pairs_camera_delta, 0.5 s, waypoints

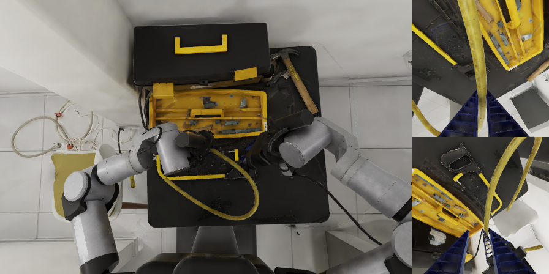R 121 54 866, -32 19 93, -53 77 -34, 37. L 16 41 944, 34 2 94, 47 -87 -15, 13. Camera 1200, -4 -10 -99

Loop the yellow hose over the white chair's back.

R: position x=+6 y=+1 z=-6 rotation rx=+0.0 ry=+0.0 rz=-0.1 grip=+1 | L: position x=-2 y=-2 z=-4 rotation rx=+0.1 ry=+0.1 rz=+0.0 grip=-13
